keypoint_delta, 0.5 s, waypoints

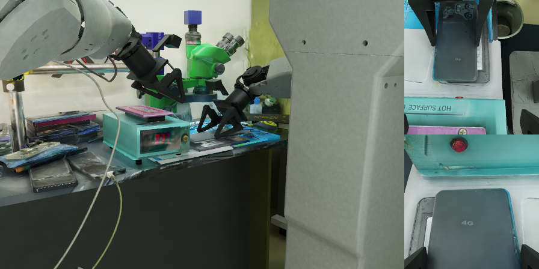R 19 242 975, -65 59 -49, -57 5 82, 75. L -75 132 878, 54 74 40, 60 0 -80, 89. Camera 273, 0 25 97, 100 0 0

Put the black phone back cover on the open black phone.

R503499498492501511507500492 L500500500498500504503500496
